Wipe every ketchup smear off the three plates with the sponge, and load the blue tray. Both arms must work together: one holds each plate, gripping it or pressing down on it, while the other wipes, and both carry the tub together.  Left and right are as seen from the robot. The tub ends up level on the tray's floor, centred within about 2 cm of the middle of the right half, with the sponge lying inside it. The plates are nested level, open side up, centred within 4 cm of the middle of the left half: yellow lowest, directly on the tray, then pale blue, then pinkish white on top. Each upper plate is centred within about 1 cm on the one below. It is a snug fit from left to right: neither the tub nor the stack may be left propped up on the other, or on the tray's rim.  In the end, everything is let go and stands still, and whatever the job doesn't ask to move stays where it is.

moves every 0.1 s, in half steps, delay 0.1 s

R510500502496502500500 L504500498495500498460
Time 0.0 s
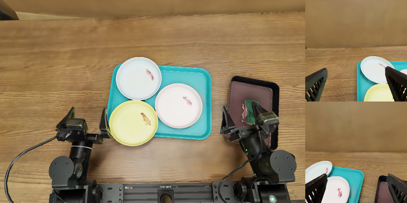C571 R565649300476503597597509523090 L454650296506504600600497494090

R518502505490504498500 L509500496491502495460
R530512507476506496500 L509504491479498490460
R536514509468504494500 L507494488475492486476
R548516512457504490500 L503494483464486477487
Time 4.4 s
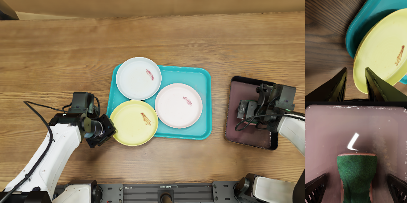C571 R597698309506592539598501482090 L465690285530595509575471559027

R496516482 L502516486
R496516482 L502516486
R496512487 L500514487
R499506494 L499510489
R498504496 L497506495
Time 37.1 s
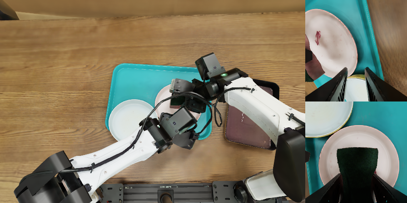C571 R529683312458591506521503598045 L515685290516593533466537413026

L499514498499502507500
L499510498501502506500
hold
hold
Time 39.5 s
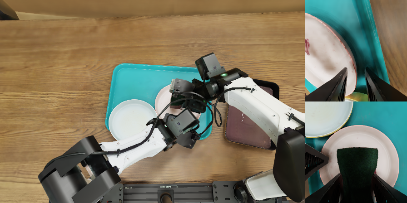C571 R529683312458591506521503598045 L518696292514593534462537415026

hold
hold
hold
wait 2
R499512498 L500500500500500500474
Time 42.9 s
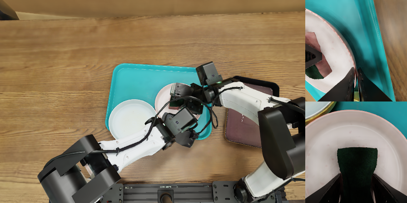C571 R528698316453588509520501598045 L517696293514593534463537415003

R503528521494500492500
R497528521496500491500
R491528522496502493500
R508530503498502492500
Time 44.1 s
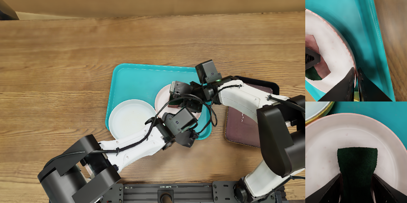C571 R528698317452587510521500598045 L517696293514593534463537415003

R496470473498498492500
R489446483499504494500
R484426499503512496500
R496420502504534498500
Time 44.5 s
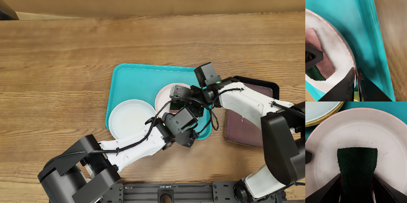C571 R529695311456590505521505598045 L517696293514593534463537415003

R512424496502554499500
R556448497499570498500
R596474495496580497500
R623498491494586496500
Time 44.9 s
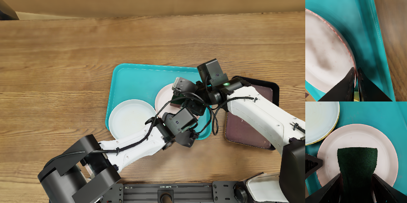C571 R532684312459590517543502590045 L517696293514593534463537415003

R634504492496590497500
R632500491501590497500
R631500489501590497500
R632500488501590497500
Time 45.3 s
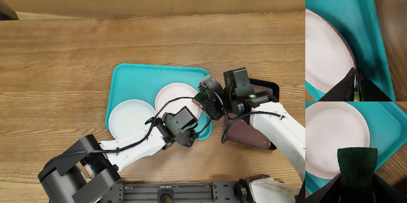C571 R552683311472591531579503562045 L517696293514593534463537415003

R634502487501592497500
R634504487501590497500
R633504486501590497500
R622506489500582496500
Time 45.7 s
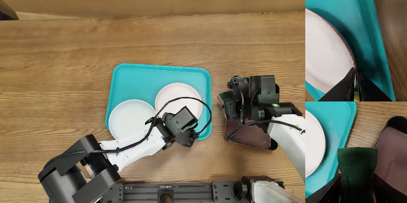C571 R573683310489591540598503520045 L517696293514593534463537415003

R613504494500574496500
R593502494500562496500
R579500497503552496500
R556498497505538496500
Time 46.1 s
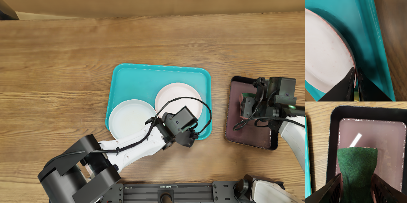C571 R589684308504592539599502483045 L517696293514593534463537415003

R540496496505528496500
R523496497505516496500
R517496498505510496500
R513496500505508496500
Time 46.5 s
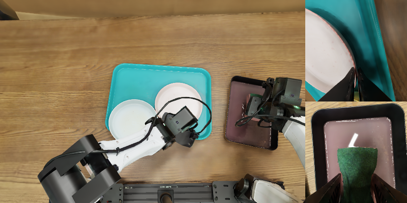C571 R594684308509592538596502472045 L517696293514593534463537415003

R513496500503506496500
R511496499503506496500
R512496501504506494500
R509496500503504496500
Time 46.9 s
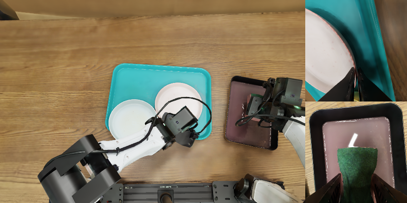C571 R594684308510592538595502470045 L517696293514593534463537415003

R505498497
hold
hold
R500504496
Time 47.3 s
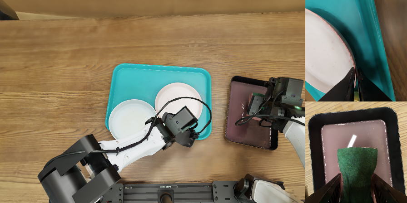C571 R595683308512591540595501469045 L517696293514593534463537415003

R498504496
R498504496
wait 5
R497520495 L514474506503500496498
R496538488497500499500 L529446513506500490498
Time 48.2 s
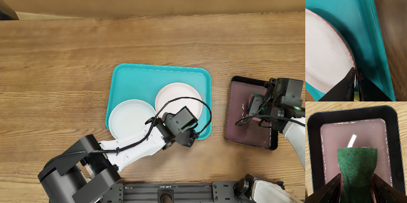C571 R595683308512591540595501469045 L517696293514593534463537415002

R497558486 L523428511506500490498
R498570492 L511422504504500494498
R499568494494500501500 L488410495502494495498
R497562490494500501500 L477400494502488495498
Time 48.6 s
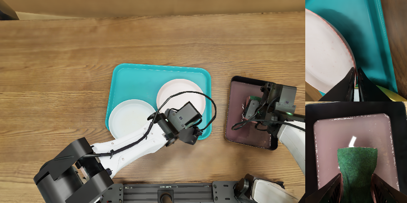C571 R595691307513590541595501469045 L518688294513593534462536415002

R497546495 L438428470495468498498
R497538495 L407460452489452501498
R499526498 L384480437486438503498
R501514502496498500500 L370492430484428503498
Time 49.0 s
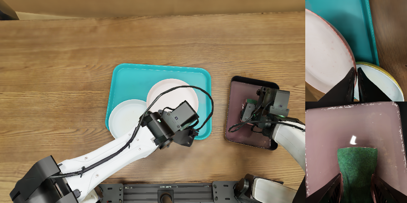C571 R596697307513590541595501468045 L509678288507595529472530409002

R499508503 L379494439487430504498
R499506503 L393496446490436503498
R499506503 L422516458494450501498
R499506503 L443534466496464500498
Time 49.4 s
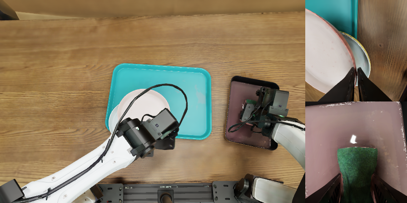C571 R595698307513590541595501468045 L492675278495597522501522402002

R499506503 L465548470493478504498
R499506503 L482554473494490505498
R499504503 L488542484497492504498
L483534488498492501498
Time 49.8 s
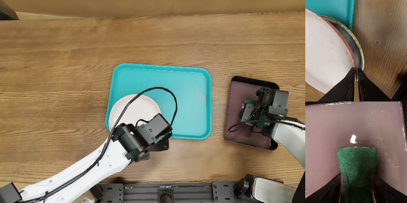C571 R595698307513591540595501468045 L488681276493598520511521403002

L481522489498494501498
L483516488499494503499
L485512487
L486512489
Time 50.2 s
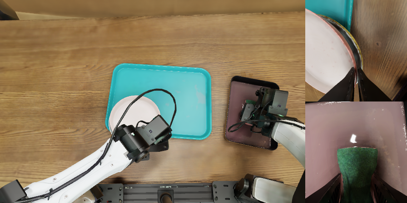C571 R595699307513591540595501468045 L488683276493598520512521403002

L484512490
L484512490
L488508493
L494502496
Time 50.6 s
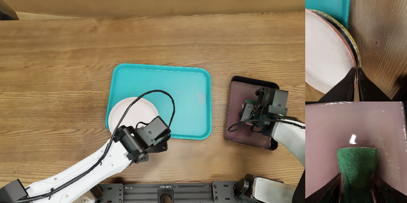C571 R596699307513591540595500469045 L487684274492598519513520403002

hold
hold
hold
hold
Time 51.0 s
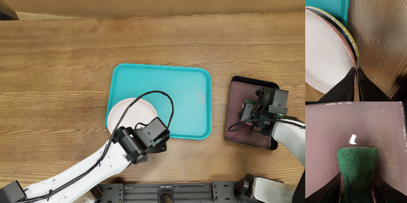C571 R596699307513591540595500469045 L486684274492598519514520403002

hold
R500500500500502500526 L506488508503500496532
R500500500500502500526 L512478514505500493532
R504472513506502499514 L506496504501502497520
R506444526513500498500 L500518491497504504500
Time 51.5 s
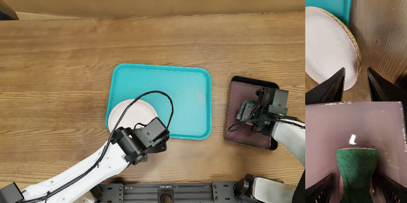C571 R596698307513591539595500469069 L487683274493598521514522403033

R504422522514500497500 L499530489497502504500
R500414513513500498500 L493538486
R498416501507500501500 L496534487497500504500
R497418499 L496532488
